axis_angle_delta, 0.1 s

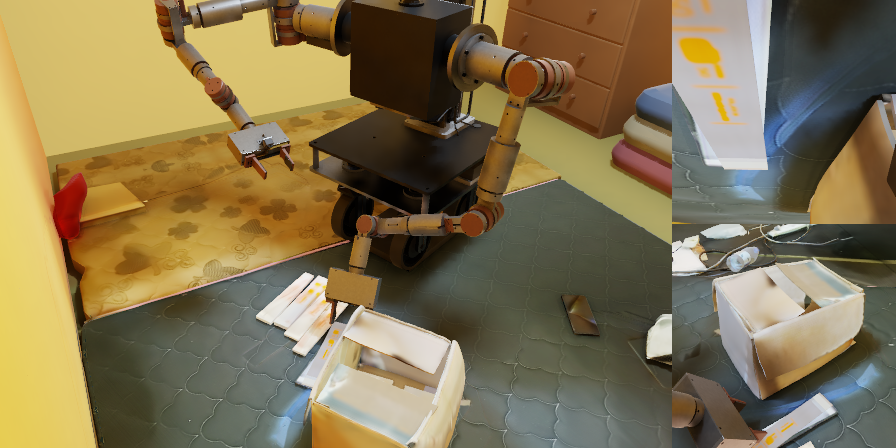R 441 -51 488, 23 92 -32, 97 -25 0, 72. L 427 181 71, 53 21 -82, -36 93 0, 72. Camera 1320 938 1210, -62 -55 -56, -66 75 0

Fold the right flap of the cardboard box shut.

right position: 0.0 0.0 0.0
left position: 1.2 0.8 -0.4; rotation: 0.03 -0.65 0.76 0.6; gripper: 7.2
